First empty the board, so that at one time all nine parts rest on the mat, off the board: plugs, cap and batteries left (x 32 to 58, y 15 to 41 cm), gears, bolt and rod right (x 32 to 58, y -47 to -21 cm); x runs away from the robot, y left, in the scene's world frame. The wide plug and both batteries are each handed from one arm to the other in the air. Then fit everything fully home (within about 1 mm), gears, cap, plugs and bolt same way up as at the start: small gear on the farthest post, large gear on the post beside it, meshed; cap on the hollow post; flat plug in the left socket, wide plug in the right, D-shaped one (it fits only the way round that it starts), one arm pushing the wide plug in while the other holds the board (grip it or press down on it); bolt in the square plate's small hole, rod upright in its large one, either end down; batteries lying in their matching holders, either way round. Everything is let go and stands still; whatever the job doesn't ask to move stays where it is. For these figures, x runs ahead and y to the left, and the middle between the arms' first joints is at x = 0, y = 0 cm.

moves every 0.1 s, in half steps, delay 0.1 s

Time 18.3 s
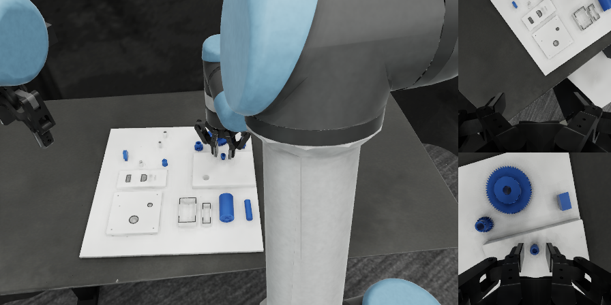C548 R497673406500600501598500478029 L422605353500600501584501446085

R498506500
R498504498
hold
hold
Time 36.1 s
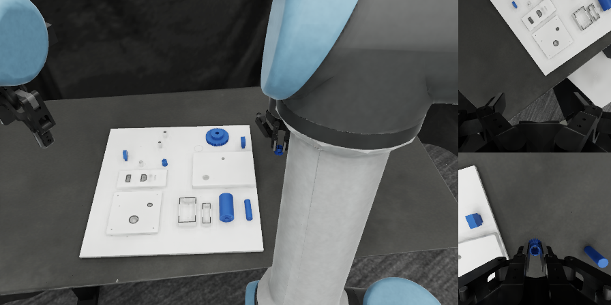C548 R533667405499600500598501478014 L422605353500600501584501446085

R536506476
R516504487
R507502493
R503502496
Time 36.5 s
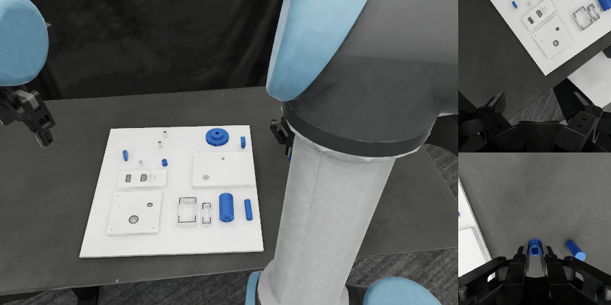C548 R539667401499600500598501478014 L422605353500600501584501446085

hold
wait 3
R498508502
R498516502
R498522502
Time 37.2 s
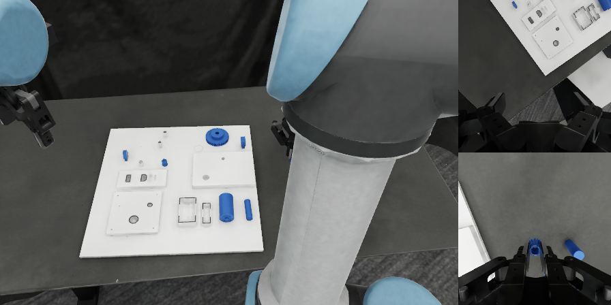C548 R540667400499600500598501479014 L422605353500600501584501446085

R498528500
R498532498
R500534498
R500534498
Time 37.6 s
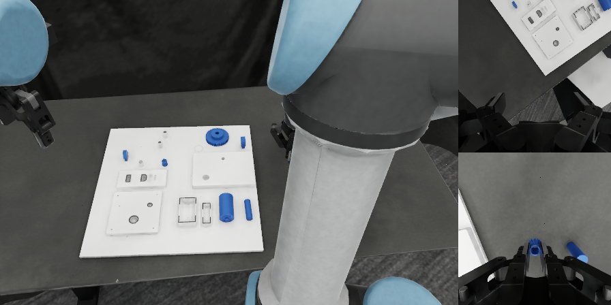C548 R540670401499600500598501479014 L422605353500600501584501446085

R500534498
R500528498
R500524498
R500522498
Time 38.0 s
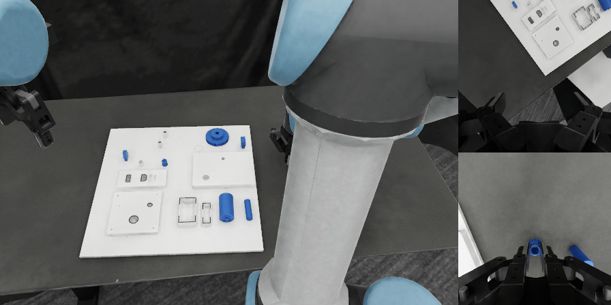C548 R540674401499600500598501479014 L422605353500600501584501446085

R500518498
R500516498
R500514498
R500512498
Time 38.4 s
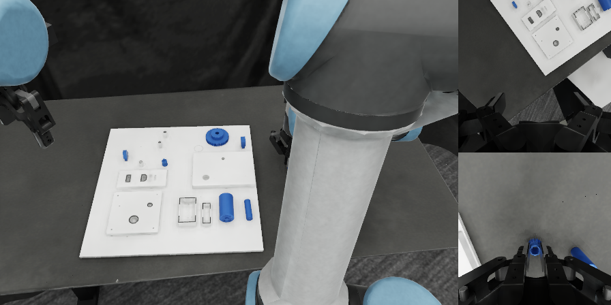C548 R540676401499600500598501479014 L422605353500600501584501446085

R500508498
R500506498
R500504498
R500504498
